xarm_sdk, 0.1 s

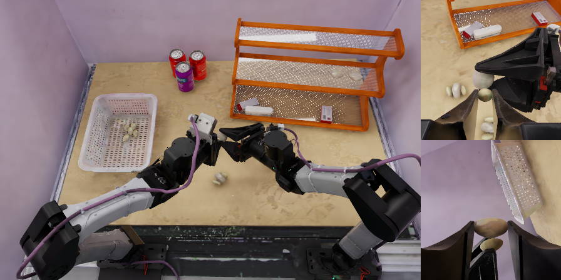R 320 35 172, 69 68 -24, -37 4 -93, 42. L 292 57 194, 83 -50 -26, -49 -87 12, 18. Camera -158 29 963, 51 5 -86, 3 -100 -4
right.set_servo_cartesian([320.1, 34.9, 172.0, -104.7, 15.9, -49.8])
right.set_gripper_position(403)
left.set_servo_cartesian([291.5, 56.9, 194.3, 156.0, -73.5, -6.2])
left.set_gripper_position(168)

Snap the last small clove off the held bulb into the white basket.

right.set_servo_cartesian([358.5, -8.7, 160.3, -106.8, 9.4, -59.8])
right.set_gripper_position(0)
left.set_servo_cartesian([274.3, 111.8, 200.6, 172.4, -66.9, -17.9])
left.set_gripper_position(0)
